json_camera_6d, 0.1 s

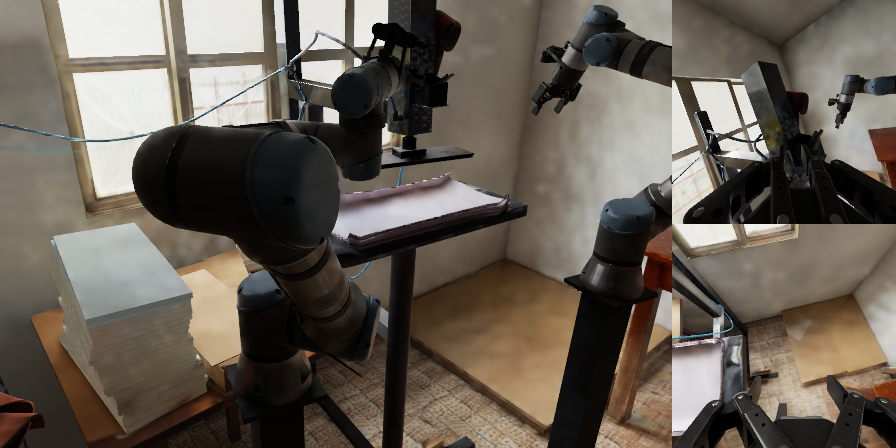R 642 -341 1513, -18 67 72, 92 -14 37, 88. L 143 -340 1055, 37 -42 83, 90 39 -21, 26. Camera 824, 0 -92 -38
{"right": {"position": [0.642, -0.341, 1.513], "rotation": [-0.345, -0.726, 0.595, 0.920, -0.138, 0.366], "gripper": 0.088}, "left": {"position": [0.143, -0.340, 1.055], "rotation": [0.239, -0.820, -0.520, 0.896, 0.392, -0.206], "gripper": 0.026}}

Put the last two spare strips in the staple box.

{"right": {"position": [0.642, -0.341, 1.513], "rotation": [-0.345, -0.726, 0.595, 0.920, -0.138, 0.366], "gripper": 0.088}, "left": {"position": [0.197, -0.354, 1.106], "rotation": [0.463, -0.740, -0.488, 0.836, 0.547, -0.035], "gripper": 0.026}}
